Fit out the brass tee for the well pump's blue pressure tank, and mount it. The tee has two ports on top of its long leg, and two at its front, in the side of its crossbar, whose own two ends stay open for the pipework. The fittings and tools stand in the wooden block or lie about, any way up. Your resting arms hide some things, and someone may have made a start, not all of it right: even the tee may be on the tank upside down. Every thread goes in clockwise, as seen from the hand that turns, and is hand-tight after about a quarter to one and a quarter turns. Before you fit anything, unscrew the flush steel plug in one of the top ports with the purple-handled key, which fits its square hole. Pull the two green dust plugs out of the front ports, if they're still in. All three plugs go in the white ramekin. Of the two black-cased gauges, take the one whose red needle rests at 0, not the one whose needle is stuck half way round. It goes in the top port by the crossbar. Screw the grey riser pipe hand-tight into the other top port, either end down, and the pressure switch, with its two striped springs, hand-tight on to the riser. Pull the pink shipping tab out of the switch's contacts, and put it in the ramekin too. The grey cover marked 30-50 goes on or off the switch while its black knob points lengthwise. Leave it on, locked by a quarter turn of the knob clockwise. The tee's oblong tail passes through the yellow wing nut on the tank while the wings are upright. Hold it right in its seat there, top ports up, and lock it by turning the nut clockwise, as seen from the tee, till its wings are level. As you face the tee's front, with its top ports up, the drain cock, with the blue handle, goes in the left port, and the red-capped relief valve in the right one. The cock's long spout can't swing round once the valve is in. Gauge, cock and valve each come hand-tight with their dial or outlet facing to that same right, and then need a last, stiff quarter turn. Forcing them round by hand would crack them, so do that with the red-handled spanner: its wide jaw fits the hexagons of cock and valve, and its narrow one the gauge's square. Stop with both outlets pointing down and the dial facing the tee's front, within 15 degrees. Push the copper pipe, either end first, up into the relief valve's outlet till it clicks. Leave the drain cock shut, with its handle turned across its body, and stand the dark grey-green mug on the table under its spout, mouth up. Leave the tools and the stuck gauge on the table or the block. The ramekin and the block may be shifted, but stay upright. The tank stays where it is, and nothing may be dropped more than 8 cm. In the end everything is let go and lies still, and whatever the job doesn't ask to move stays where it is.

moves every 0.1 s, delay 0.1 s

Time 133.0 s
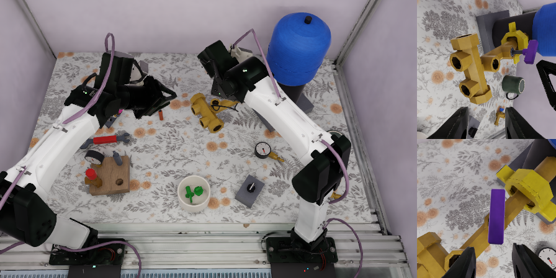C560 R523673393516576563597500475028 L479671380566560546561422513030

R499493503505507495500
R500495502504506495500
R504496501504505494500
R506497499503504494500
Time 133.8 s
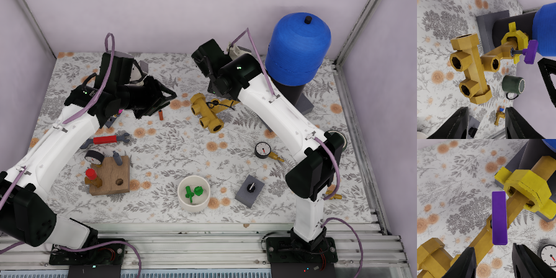C560 R522672393520575564595500469028 L479671380566560546561422513030

R504497500503501496500
R504499500502501497500
R504500501
R503501500
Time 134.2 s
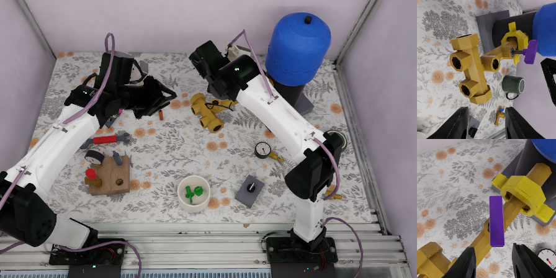C560 R523671393523572566595498468028 L479671380566560546561422513030

R501502499
R501502499
hold
hold
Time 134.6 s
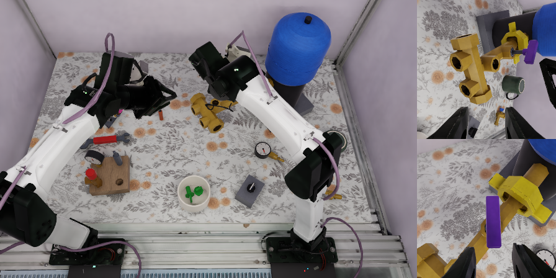C560 R523672393525571565595496468028 L479671380566560546561422513030

R500498500
R500498500
R500498500
R500497500
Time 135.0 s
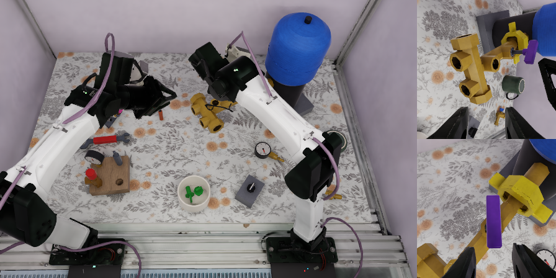C560 R523672393525571565595496468028 L479671380566560546561422513030

R500497500
R500497499
R499497502502499501500
R497498506504498501500
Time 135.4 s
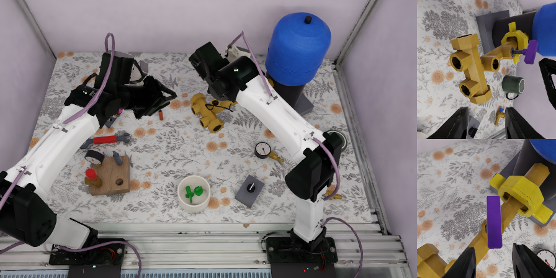C560 R523672394525571566595497468028 L479671380566560546561422513030

R499503507504498500500
R502508507503499499500
R504508508
R503507509
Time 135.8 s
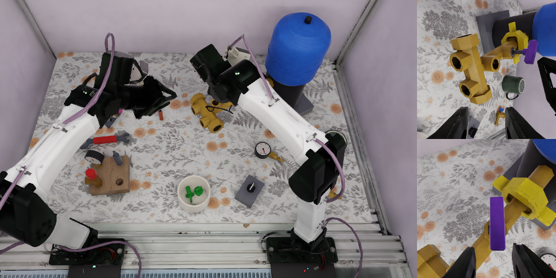C560 R523673394523570568595498470028 L479671380566560546561422513030

R503504511
R505505511
R505506511
R504508510
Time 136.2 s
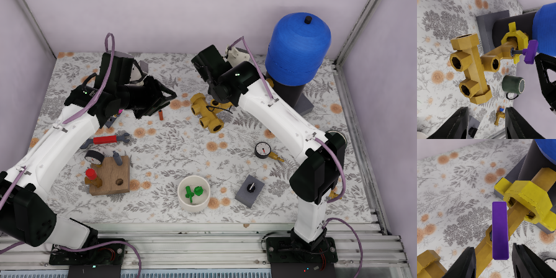C560 R523674396523569569595499470028 L479671380566560546561422513030

R503509510
R503511510
R502511508
R502511508
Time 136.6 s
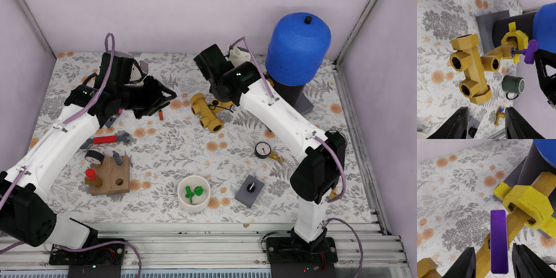C560 R524675398523568569595499470028 L479671380566560546561422513030

R502511508
R502512509
R503514508498500499500
R503514508
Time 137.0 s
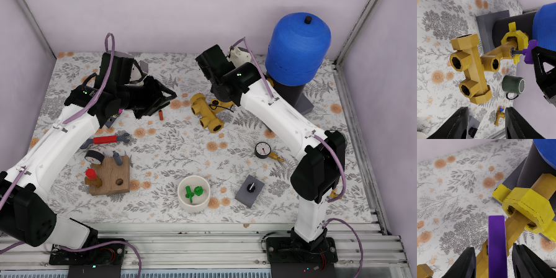C560 R525677400524568570595498469028 L479671380566560546561422513030

R501513506
R500512504497500499500
R499509504
R498509503
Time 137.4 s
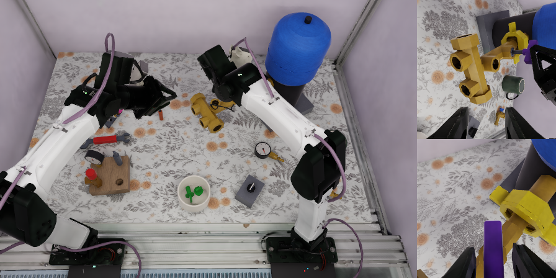C560 R526678401524568570595498469028 L479671380566560546561422513030

R498509503
R498509503
R498508503
R498508503
R498506503498499500472
R499501501499499500472
R499496501500500501484
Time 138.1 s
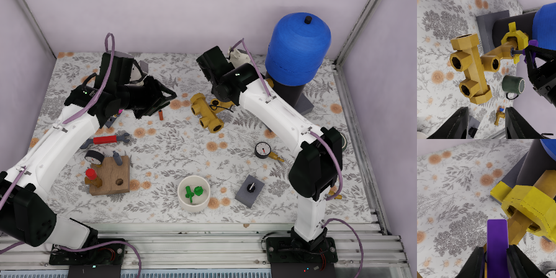C560 R526681401525569568595496469015 L479671380566560546561422513030

R500496500501500500487
R500497500501500500487
R500497500501500500487
R500498500
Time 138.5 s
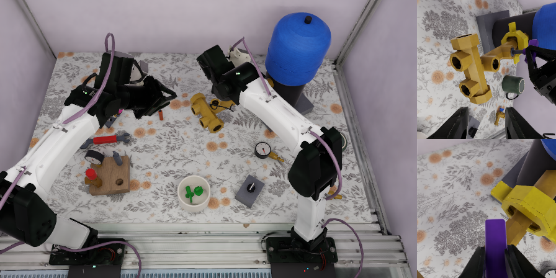C560 R526680401524570567595496470013 L479671380566560546561422513030

R500498500
R500497500
R500497500
R500498500
R500498500
R500498500
R501498501
R501498501
R501498501
R500498500
R500498500
R500498501
R496497503502492501490
R491495506502484501490
R490496504501476501490
R490496503501472503490
R491497502501469503490
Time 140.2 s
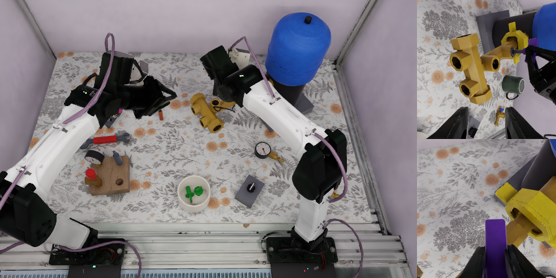C560 R525680402518570569598494481014 L479671380566560546561422513030

R490497501501468502490
R490498500501467501490
R490499499501467501490
R490500498500466501490
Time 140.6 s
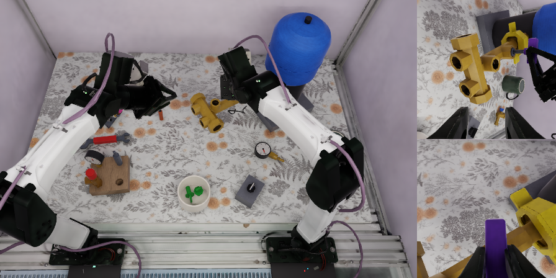C560 R525680402498571571600495508014 L479671380566560546561422513030

R491500497500466501490
R491501496500466501490
R491502495500465501490
R491502493500465501490
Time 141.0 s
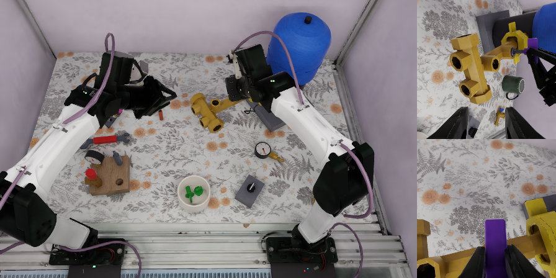C560 R525680402479571567594495535014 L479671380566560546561422513030

R491503492500465501490
R492503490499464501490
R492504489499464501490
R493504488498464501490
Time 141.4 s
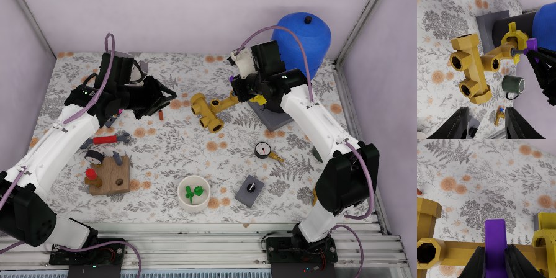C560 R525680402461571558580495560014 L479671380566560546561422513030

R493506487496464500490
R495507490496466500490
R496507491496468500490
R497506494496475501490
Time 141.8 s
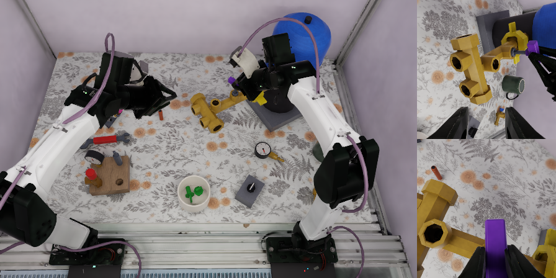C560 R524679401447571545559494580014 L479671380566560546561422513030

R498505497497482502490
R499504499498487502490
R499503501498491503490
R499503502498493503490
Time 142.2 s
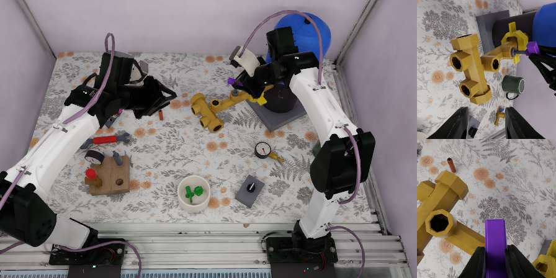C560 R524679401441572536546494589014 L479671380566560546561422513030

R499503502498495503490
R499503501499497503490
R499503501499497503490
R499503502498498503490
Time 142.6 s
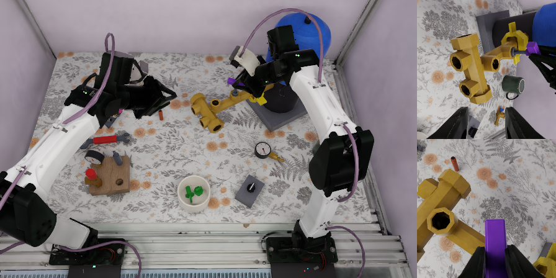C560 R524679401440572534543494590014 L479671380566560546561422513030

R499503502498498503490
R499503502498498503490
R499503501
R499502501
